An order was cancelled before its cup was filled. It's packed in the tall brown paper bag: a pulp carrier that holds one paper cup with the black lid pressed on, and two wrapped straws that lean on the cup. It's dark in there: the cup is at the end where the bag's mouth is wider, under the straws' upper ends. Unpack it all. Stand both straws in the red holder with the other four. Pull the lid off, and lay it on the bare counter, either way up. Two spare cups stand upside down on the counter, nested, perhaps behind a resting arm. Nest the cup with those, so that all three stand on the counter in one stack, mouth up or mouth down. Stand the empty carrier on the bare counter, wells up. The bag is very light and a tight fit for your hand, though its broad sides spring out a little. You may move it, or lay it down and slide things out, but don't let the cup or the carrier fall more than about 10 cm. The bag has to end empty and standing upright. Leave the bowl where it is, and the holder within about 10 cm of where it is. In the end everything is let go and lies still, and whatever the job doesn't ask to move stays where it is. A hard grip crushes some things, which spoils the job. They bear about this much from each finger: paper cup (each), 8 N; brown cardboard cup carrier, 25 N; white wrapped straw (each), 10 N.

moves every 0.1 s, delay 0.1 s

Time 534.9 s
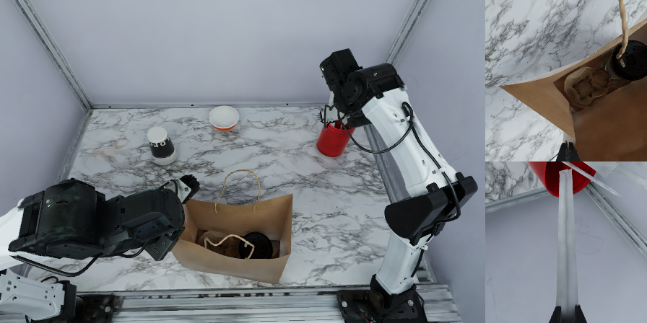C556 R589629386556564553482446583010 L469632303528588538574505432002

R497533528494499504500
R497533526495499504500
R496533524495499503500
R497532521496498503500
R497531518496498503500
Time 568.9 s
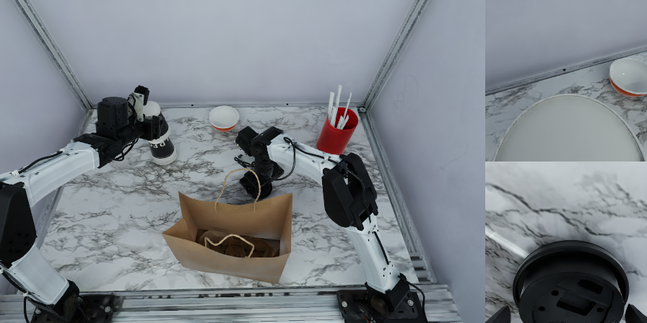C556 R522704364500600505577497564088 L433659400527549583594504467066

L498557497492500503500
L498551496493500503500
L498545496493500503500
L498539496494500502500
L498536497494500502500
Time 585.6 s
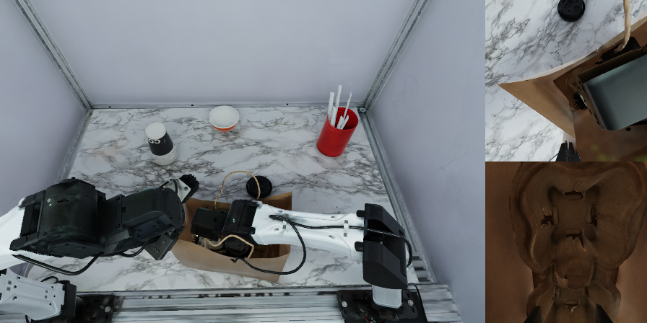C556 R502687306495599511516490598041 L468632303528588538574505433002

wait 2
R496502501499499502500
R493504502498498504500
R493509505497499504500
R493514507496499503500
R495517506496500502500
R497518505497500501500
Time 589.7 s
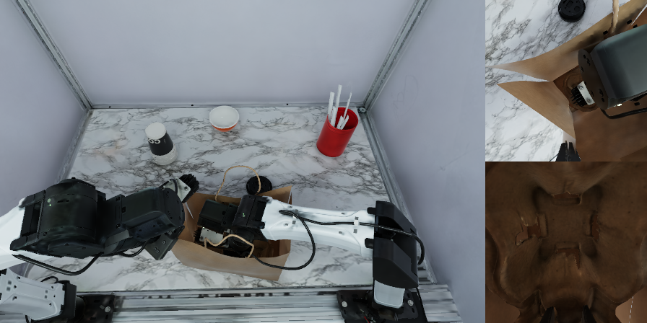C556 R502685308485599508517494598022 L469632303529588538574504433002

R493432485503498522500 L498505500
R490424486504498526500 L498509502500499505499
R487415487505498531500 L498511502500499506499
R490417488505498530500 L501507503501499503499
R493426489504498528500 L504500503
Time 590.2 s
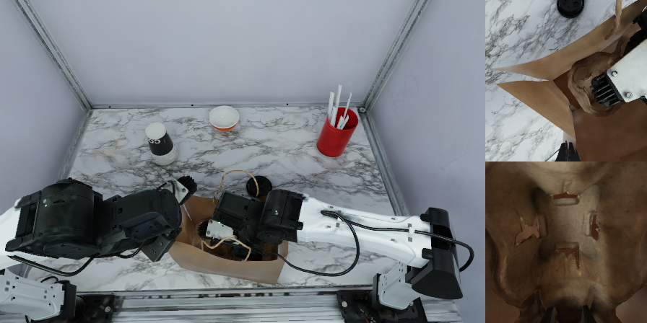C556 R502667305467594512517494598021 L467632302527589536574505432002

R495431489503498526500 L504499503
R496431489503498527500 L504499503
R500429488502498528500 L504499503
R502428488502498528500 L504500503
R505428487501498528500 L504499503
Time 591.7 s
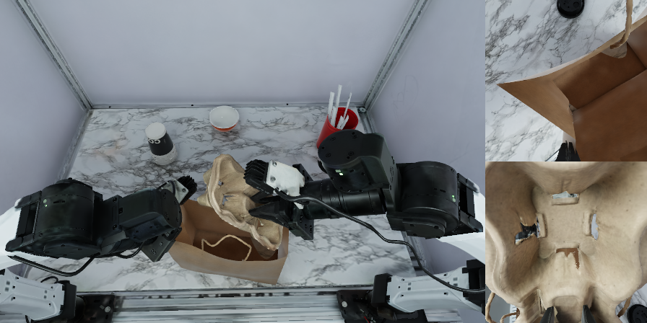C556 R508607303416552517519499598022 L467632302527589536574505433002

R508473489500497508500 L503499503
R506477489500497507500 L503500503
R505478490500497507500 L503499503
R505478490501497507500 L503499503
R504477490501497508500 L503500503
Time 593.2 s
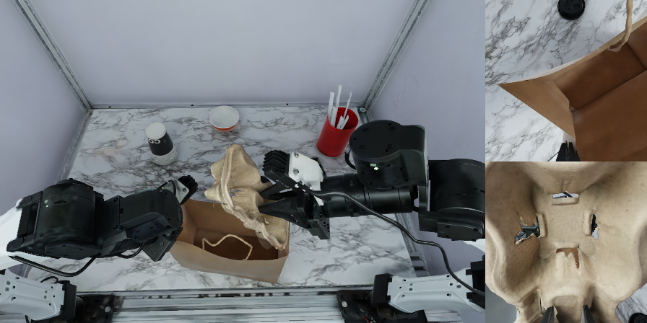C556 R510599301412545516518500598022 L468632303527588538574506433002

R498503500
R498503501
R498502501
R499502501
hold
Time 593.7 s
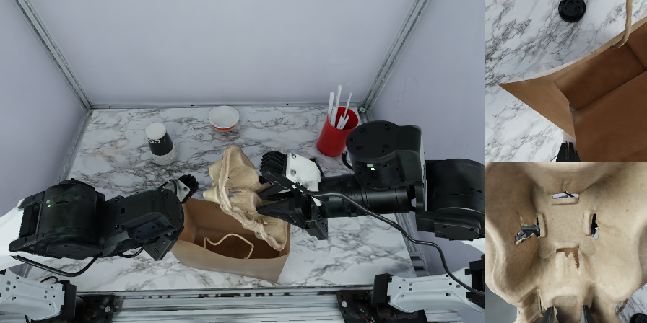C556 R510600301413546515517500598022 L468632303528588538574506433002

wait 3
R510501495500496498500
R518503490500492496500
R536501498499496494500
R552499506498502492500
R563500520496512491500
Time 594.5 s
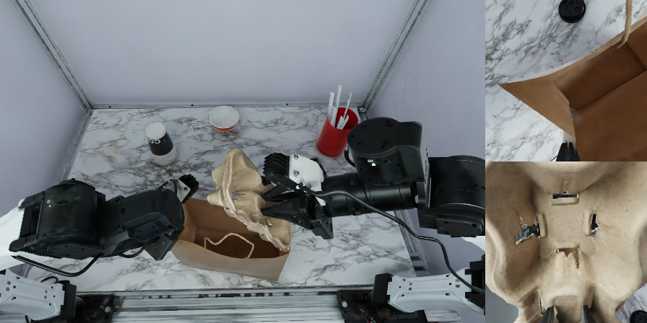C556 R513600302414548514516500599022 L468632303528588539574506433002

R566505527493519490500
R564517531490524488500
R560526534488527487500
R554538533486527485500
R552544532485528485500
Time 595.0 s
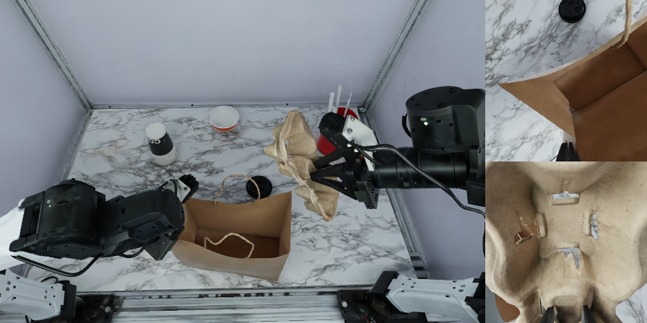C556 R536600317425556535545503589022 L468632303528588539574506433002

R545553531483526484500 L499500499499500500517
R540562531481525483500 L499500499499500500517
R533569529481522483500 L499500499499500500514
R528573528481520483500 L499497499
R523577526481517483500 L500482498501501493500
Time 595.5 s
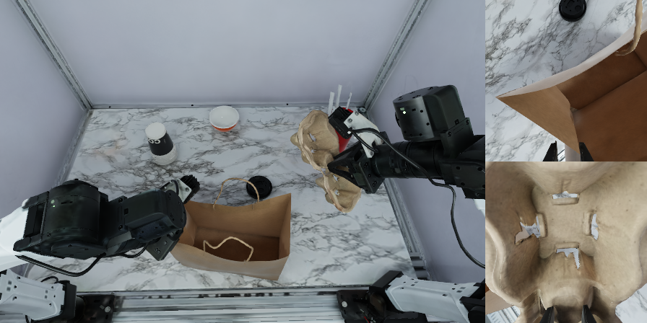C556 R550617330449574544570506571022 L469633303527588538574506433017

R519575526483516484500 L502466499502501487500
R517574523485514485500 L494457504503498483500
R516575520486513485500 L486448510505496478500
R517576516486512486500 L472453515505493479500
R517577513486512486500 L463458517505491481500
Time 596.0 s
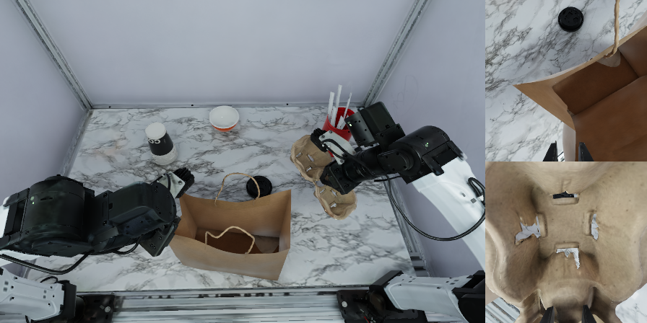C556 R555645338471590533581504558022 L467627305534585541576501435017

R519575510487512487500 L468472512504492486500
R520573507487512487500 L477484508502495491500
R522567506488512489500 L490491504501498495500
R523562506489512490500 L497493504501499496500
R522557504490510492500 L499493501501500496500
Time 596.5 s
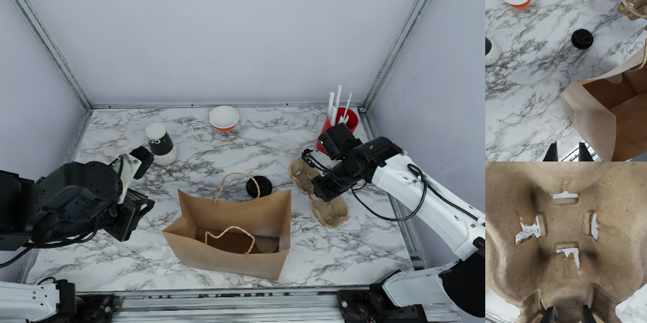C556 R560672342488597521587500549022 L457620309540579547581494442017

R520552500491509493500 L500493500501500496500
R517546496492507494500 L500493500501500496500
R514541493492505495500 L499492500501500496500
R514536489492504495500 L499492500501500496500
R514533486492503495500 L499493500501500497500
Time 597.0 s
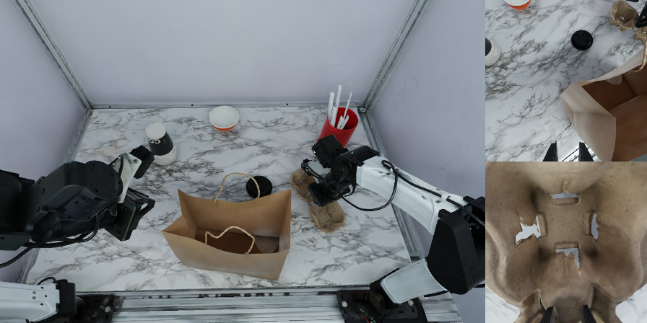C556 R563688345494599515590499543022 L457620309540578548581493442017

R514526483492503495500 L498495500
R514521482492503495500 L499497500
R513515484492503495500
R513512485493502495500
R513511485493502495500
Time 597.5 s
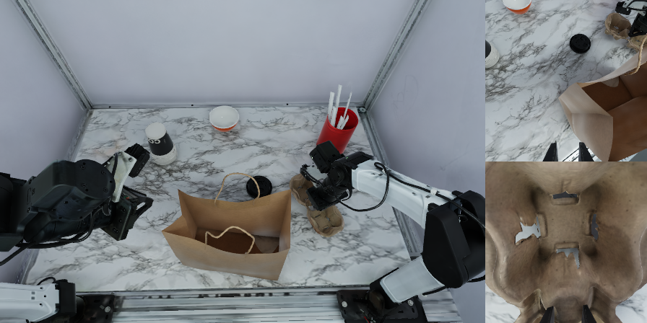C556 R564694344495599513591499542022 L457618309542577548581492442017

R513510485493502495500
R513510484493502495524
R513510484493502495524
R512509485493502496517
R510506488494502497500
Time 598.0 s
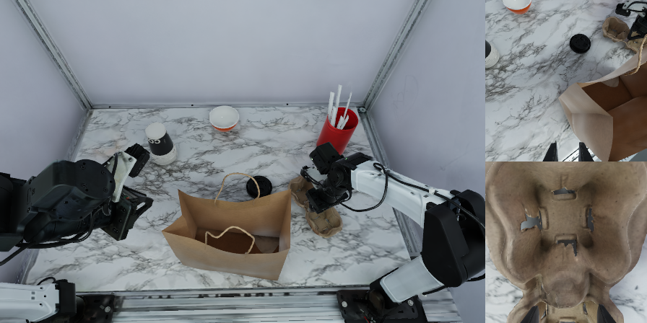C556 R565695343496599512591498542045 L457618309542577548581492442017

R506503492496502498500
R504502493497501498500
R503502494497500498500
R501502496
hold
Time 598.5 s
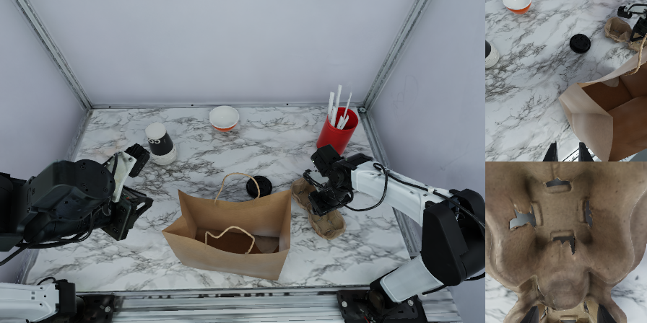C556 R567696340499600508592498540045 L457618309542577548581492442017

R499499502
R499498503
R498498503
R498498503
R498498503
R499498503
R498498503
R498498503
R498498503
R499498503
R499498503
R499498502
R499498502
R499498501
R499498501
R499498501
R499498501
R499498501
R499498501
R499498501
R499498501
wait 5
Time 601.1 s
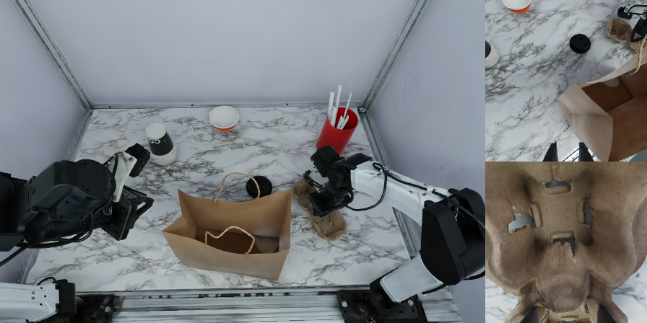C556 R567696340500600507592497540045 L457618309542577548581492442017

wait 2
R500496500501500501500
R500491500502500501500
R500479501505500503500
R500469501507500504500
R502455496510500505500
R504447490511500505500
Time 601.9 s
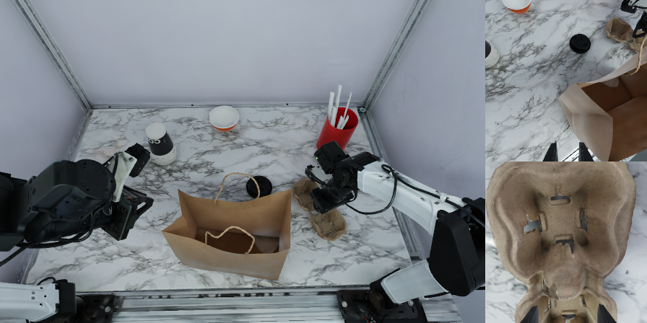C556 R567689342496599515592497540045 L457618309542577548581492442017

R505445486511500505500
R506447485510500505500
R506463488506500503500
R505478490502500501500
R503494492
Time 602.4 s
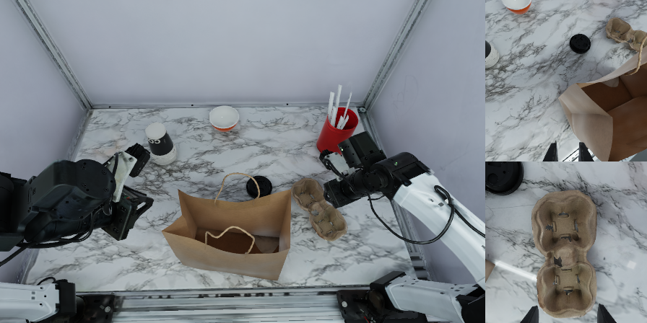C556 R568666339487593534592498539045 L457618309542577548581492442017

R502503494496500499500
R502505497497500499500
R501505499
R500504499
R500504499
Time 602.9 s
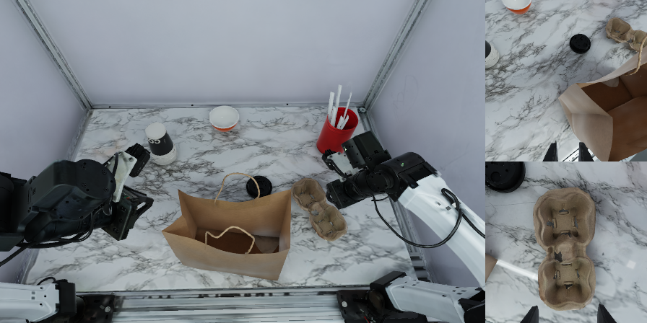C556 R568665338488594533592498539045 L457618309542577548581492442017

R501504499
R501504500
R500504499
R500504499
R500504499
R500504499
R500503499
R500503499
R500502499
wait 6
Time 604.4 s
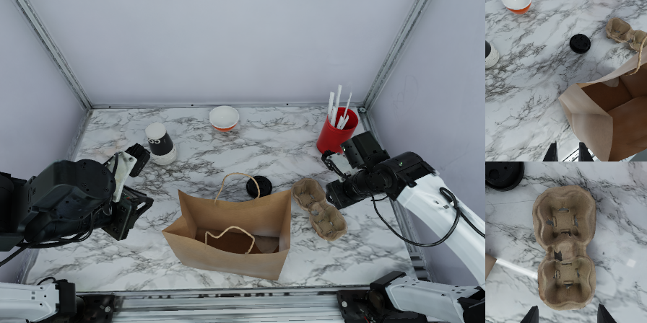C556 R568666338488594532592498539045 L457618309542577548581492442017

hold
hold
hold
hold
hold
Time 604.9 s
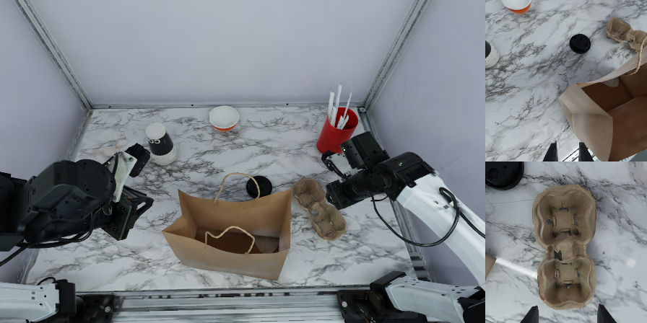C556 R568666338488594532592498539045 L457618309542577548581492442017

hold
hold
hold
hold
hold
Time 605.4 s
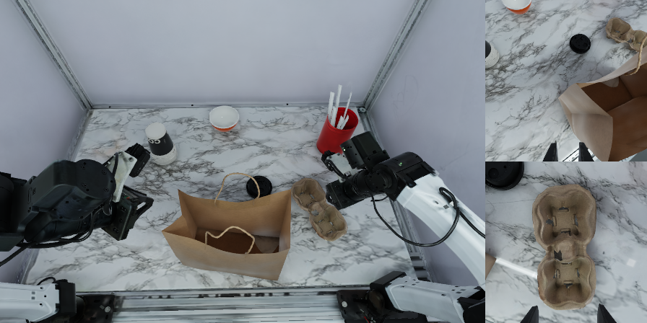C556 R568666338488594532592498539045 L457618309542577548581492442017

hold
hold
hold
hold
hold
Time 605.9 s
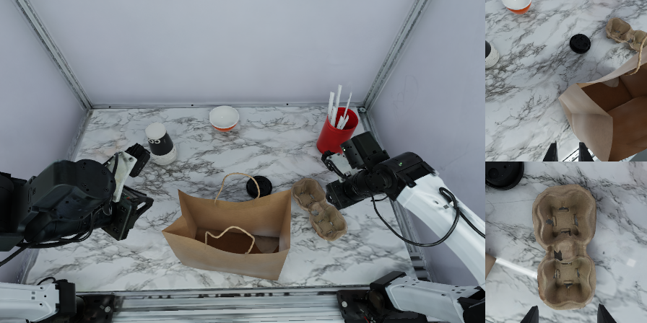C556 R568666338488594532592498539045 L457618309542577548581492442017

done
